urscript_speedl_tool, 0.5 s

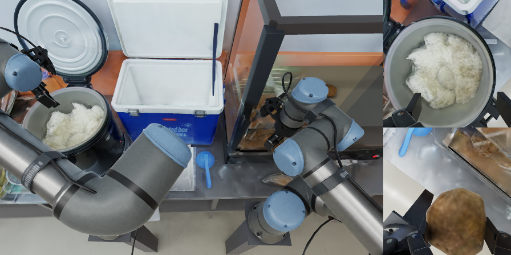R 302 749 410, 0 100 5, 77 -3 64, 62. L -488 606 519, 1 97 26, 63 20 -75, 87. Camera 1159, 0 84 54, 100 1 0

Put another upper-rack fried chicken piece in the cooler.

speedl(in_tool([0.216, -0.200, -0.039, -0.01, -0.02, 0.05]), a=5) # right
rq_move(78) # right
speedl(in_tool([0.000, 0.000, 0.000, 0.00, 0.00, 0.00]), a=5) # left
rq_move(1) # left
